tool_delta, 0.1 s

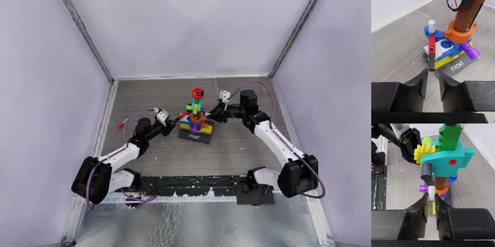R 92 718 445, -94 25 24, 25 -1 97, 14. L -96 816 458, 70 24 67, 69 0 -72, 26. Camera 956, -3 87 49, 100 3 0

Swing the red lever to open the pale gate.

R501502499499499500486 L501500509508501498491
